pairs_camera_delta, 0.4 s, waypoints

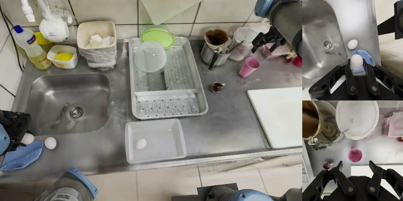R 529 -235 824, -6 49 87, 99 -7 10, 87. L -466 141 635, -6 49 87, -13 86 -49, 42. Camera 871, 6 -49 -87

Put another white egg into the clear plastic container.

R: position x=+0 y=+0 z=+0 grip=+1 | L: position x=+8 y=-18 z=-17 rotation rx=+0.1 ry=-0.3 rz=+0.1 grip=-2
